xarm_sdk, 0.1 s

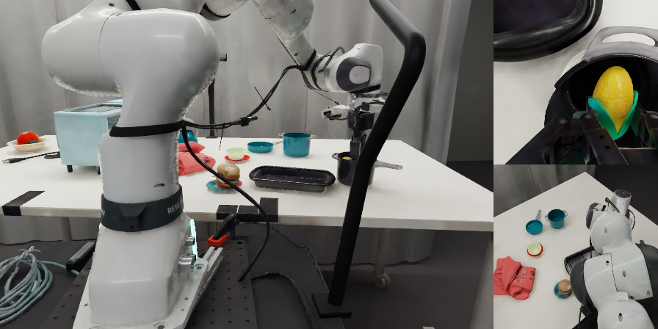R 449 -532 56, 0 0 -100, 84 -54 0, 35. Camera -485 -121 338, 96 -8 -28, -8 -100 0
arm.set_servo_cartesian([449.3, -531.9, 56.3, 179.8, -0.1, 57.4])
arm.set_gripper_position(335)

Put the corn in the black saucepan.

arm.set_servo_cartesian([449.2, -531.6, 56.4, 179.8, -0.1, 57.3])
arm.set_gripper_position(0)
